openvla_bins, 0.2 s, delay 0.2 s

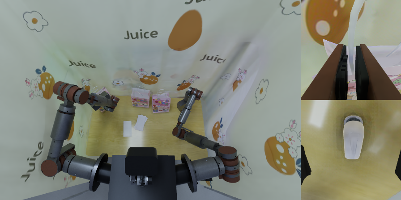R 297 76 1312, 6 51 86, 89 -42 18, 72. L -424 -25 1169, -58 -29 76, 70 -65 29, 7. Camera 1309, 1 -40 -92

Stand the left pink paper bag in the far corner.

128 128 128 128 128 128 255 128 129 128 127 128 128 144
